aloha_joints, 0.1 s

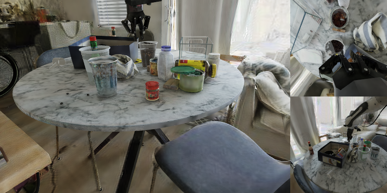R joints -9 31 -1 -96 4 137 -77, 708 -117 149, 16 0 -99, -89 44 -14, 28. Camera 55 -646 253, 71 55 -44, 60 -80 -3
[-0.149, 0.550, -0.026, -1.680, 0.070, 2.398, -1.353, 0.33]

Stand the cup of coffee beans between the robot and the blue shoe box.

[-0.150, 0.634, -0.022, -1.649, 0.073, 2.452, -1.353, 0.29]
